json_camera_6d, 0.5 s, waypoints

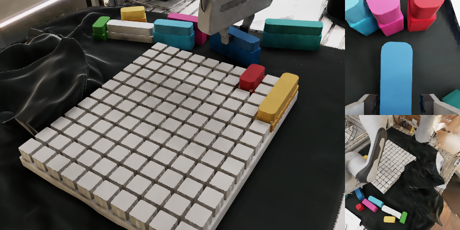R 139 -180 770, 7 76 64, 76 -46 47, 45. Camera 425, -6 -76 -65
{"arm": {"position": [0.139, -0.180, 0.770], "rotation": [-0.650, -0.456, 0.607, 0.757, -0.458, 0.466], "gripper": 0.045}}

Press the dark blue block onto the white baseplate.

{"arm": {"position": [0.138, -0.179, 0.768], "rotation": [-0.650, -0.458, 0.606, 0.757, -0.456, 0.468], "gripper": 0.046}}
